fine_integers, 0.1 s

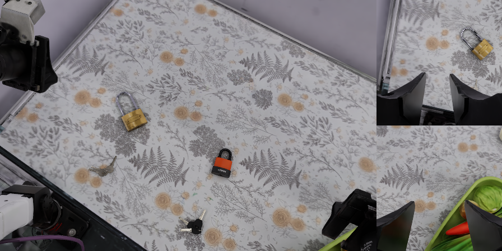R 326 -233 230, 80 11 -59, 15 -99 3, 71. L 244 409 222, 62 16 -76, 25 -97 0, 36. Camera 139 -6 762, 29 19 -94, 54 -84 0
32648,-23280,22978,-27500,-2285,-14038,7054,24384,40896,22162,-28532,-3605,-10424,3571

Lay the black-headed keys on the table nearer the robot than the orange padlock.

32186,-22747,23417,-27052,-2525,-13991,7108,24271,40802,21871,-28620,-3657,-10297,3654
